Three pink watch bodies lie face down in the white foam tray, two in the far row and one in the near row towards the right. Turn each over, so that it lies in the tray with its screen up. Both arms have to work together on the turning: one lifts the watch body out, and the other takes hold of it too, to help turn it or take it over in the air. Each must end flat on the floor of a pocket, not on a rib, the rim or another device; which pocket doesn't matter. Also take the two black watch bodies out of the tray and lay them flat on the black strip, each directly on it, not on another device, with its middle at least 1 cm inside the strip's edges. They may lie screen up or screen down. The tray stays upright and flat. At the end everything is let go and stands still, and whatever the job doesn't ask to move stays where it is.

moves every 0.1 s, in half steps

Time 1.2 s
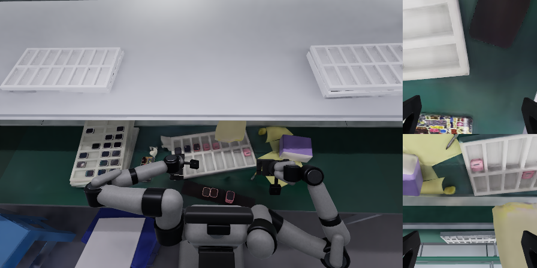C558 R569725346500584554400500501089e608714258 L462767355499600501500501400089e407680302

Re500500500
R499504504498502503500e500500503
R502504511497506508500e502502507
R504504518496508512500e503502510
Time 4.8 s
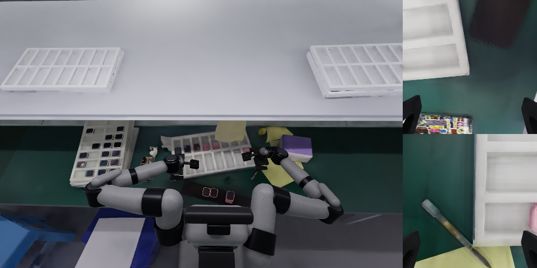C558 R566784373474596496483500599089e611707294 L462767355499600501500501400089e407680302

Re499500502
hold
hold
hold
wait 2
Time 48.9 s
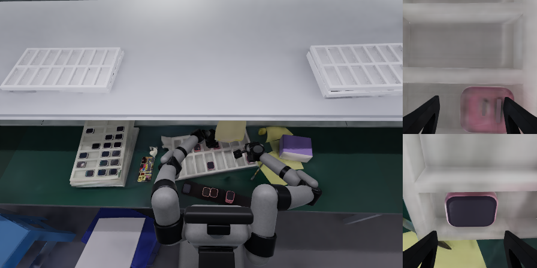C558 R569795389516599505482498598058e599712311 L517799416549587509516501401056e459714339

R484444441 L496490495499500502506
R485468444494502501500 L494494501
R494488465494502501500 L498496503
R500498480 L499494504
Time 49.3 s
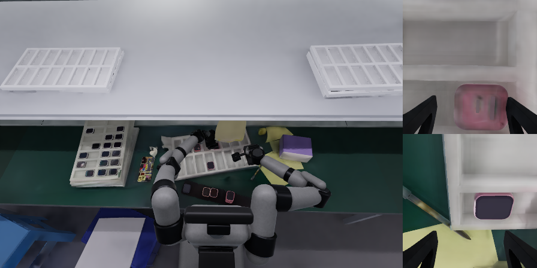C558 R565786380515599505481498598058e604705307 L516799414549587508516500401061e458714338

R504502491 L499494504
R503502490 L501494506
R502502491 L500496503
R502502491
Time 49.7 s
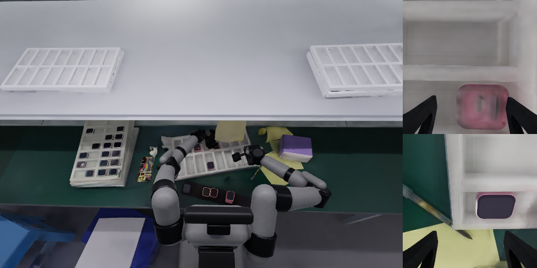C558 R566787380515599504481499598058e604705307 L516798415549587508516500401061e458714339

R500502493
R501500496
hold
hold
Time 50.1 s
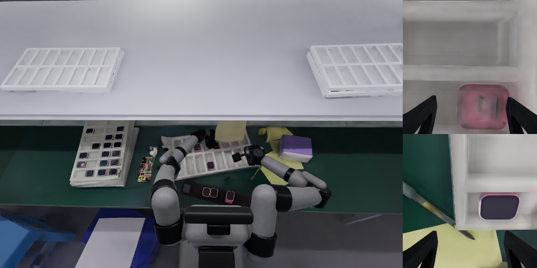C558 R566787379515599503482500598058e604705307 L516798415549587508516500401061e458714339

hold
L500496500
L500492500
L502494494494500498521
L504500485487500498521
L501504478481500496512
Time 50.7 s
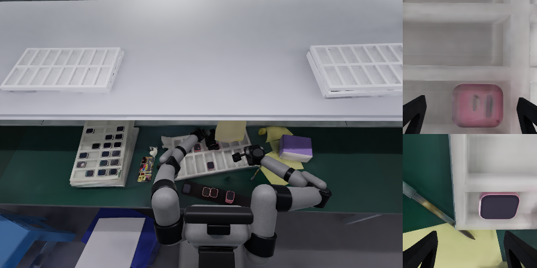C558 R566787379515599503482500598058e604705307 L516798413549587503516495401080e458713339

L500504480481500496500
L500502483482500497500
L499502484484500498500
L499500492491500498500
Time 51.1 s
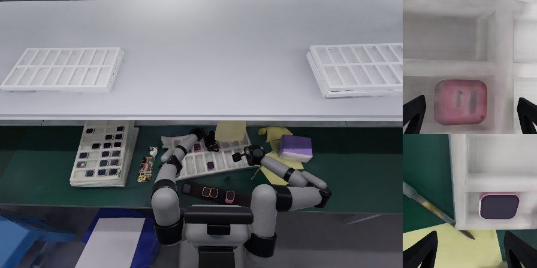C558 R566787379515599503482500598058e604705307 L516798410551586494516483403081e460713339

hold
L502508497
L505514494
L502516494
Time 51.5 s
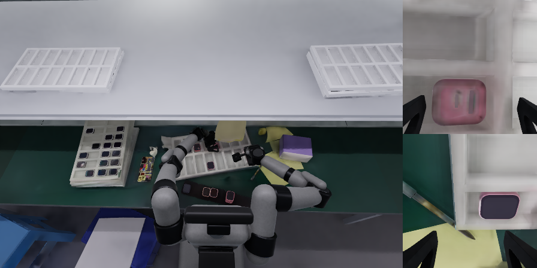C558 R566787379515599503482500598058e604705307 L516799409551586493516483403081e461713339

L501518496
L497512500500500500484
L498508499500500500485
L498508499500498500491
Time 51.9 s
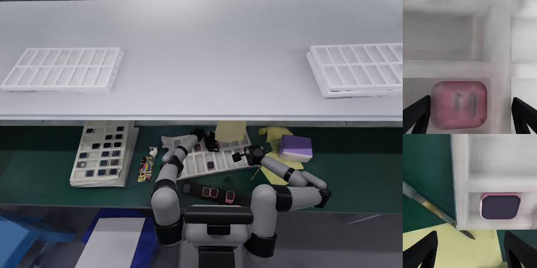C558 R566787379515599503482500598058e604705307 L516800409552585492515482403071e462713339

L497508500500498500495
L497506500500498500495
L497508500502498501495
L490508500509498504505
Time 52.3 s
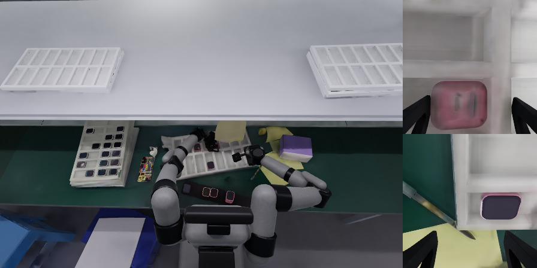C558 R566787379515599503482500598058e604705307 L516800409552585493515483403071e461714339

L483506500515498506500
L484504501521498506500
L486504499522498507500
L487502500522496507500
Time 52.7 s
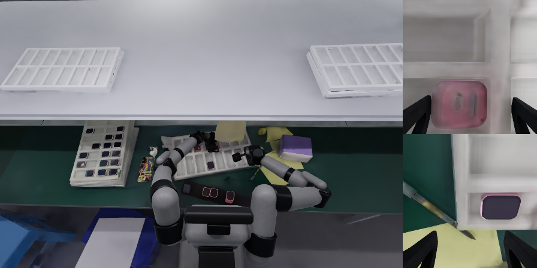C558 R566787379515599503482500598058e604705307 L516799409550587505516497401070e453715337

L487502500522496507500
L493500500522498504500
L496500499519500504500
L497502498510500503514
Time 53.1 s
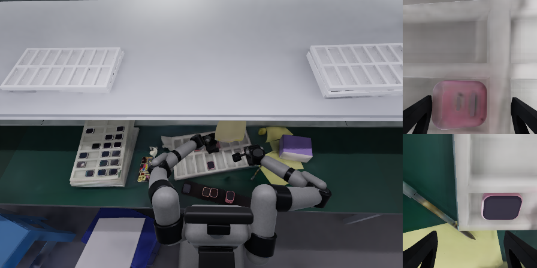C558 R566787379515599503482500598058e604705307 L517798409548586517516511402071e449715335

L496504499503500502513
L494506498499500502509
L497504498
L498502496
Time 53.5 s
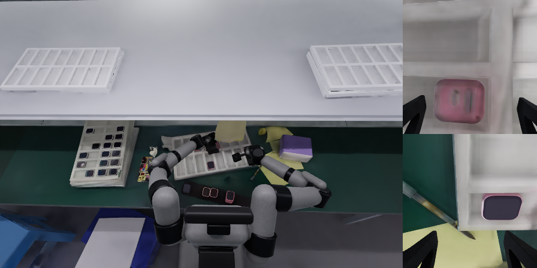C558 R566787379515599503482500598058e604705307 L516798410548586518516512402081e448716335

L498502496
L500496500496500499500
L502490504491500498500
L504488505490500497500
L506484509490500497500
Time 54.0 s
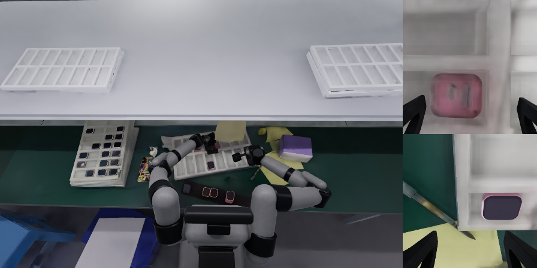C558 R566787379515599503482500598058e604705307 L515798409548587513516506401081e449715336

L508484506490500497500
L505488504490500497500
L505492504492500497500
L505494504
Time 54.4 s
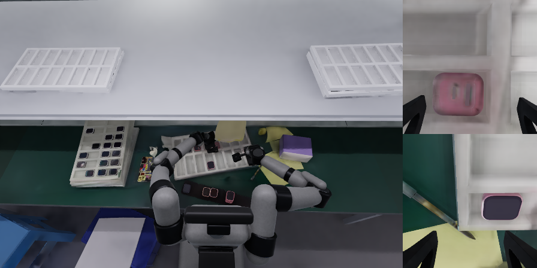C558 R566787379515599503482500598058e604705307 L515797410548587508516500401081e451714337

L507494500
L509492502
L506492502
L509492502
L506494502
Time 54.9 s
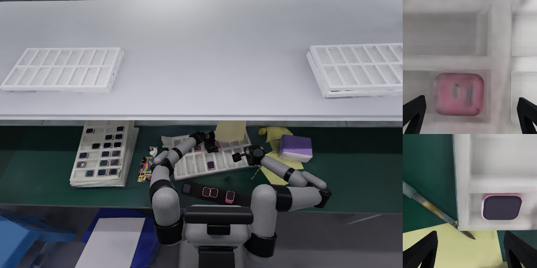C558 R566787379515599503482500598058e604705307 L515797410548587508516500401081e451714337

L504496501
hold
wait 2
L512498517
L523494532501500498500
